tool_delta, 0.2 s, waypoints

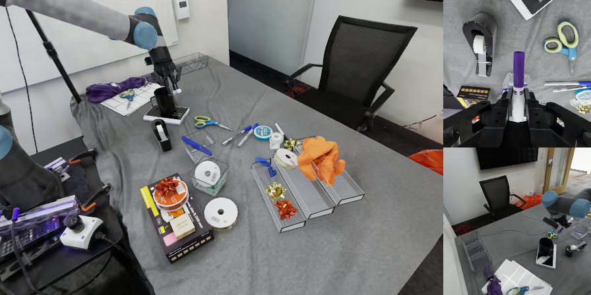R -218 432 814, 28 81 -52, 84 6 54, 13. Camera 624, -4 68 73, 100 6 0

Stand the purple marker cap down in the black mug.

R549500437504453507487
